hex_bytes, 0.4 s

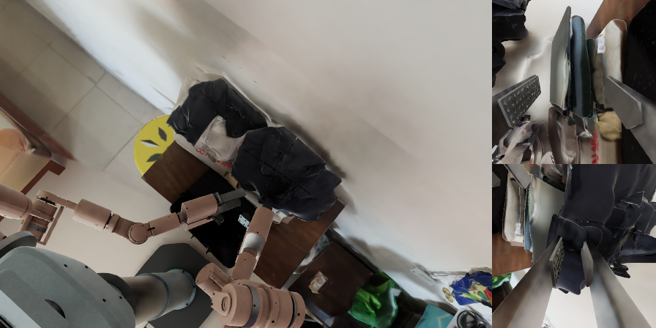R 64 1317 182, 29 59 75, 22 -80 55, 21. L -21 1486 224, 90 24 36, -17 96 -22, 82. Camera 1608, 0 98 22, 100 0 0

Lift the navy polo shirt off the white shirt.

800800800800800800FFF8347D78C488682B8EE2EB
